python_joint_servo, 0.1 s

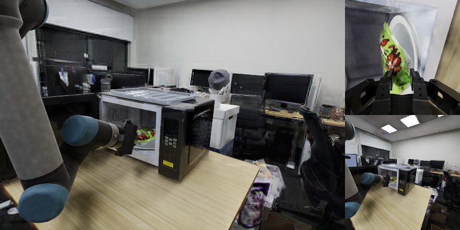R joints -216 -53 132 -221 -42 60, 612 -51 95, 87 29 -41, -39 -13 -91, 27. Camera 154 -580 375, 78 58 -24, 61 -79 6
arm.servo_j([-3.765, -0.924, 2.296, -3.860, -0.739, 1.054])
arm.gripper.move(0.027)

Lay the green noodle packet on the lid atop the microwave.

arm.servo_j([-3.774, -0.972, 2.314, -3.825, -0.733, 1.046])
arm.gripper.move(0.000)
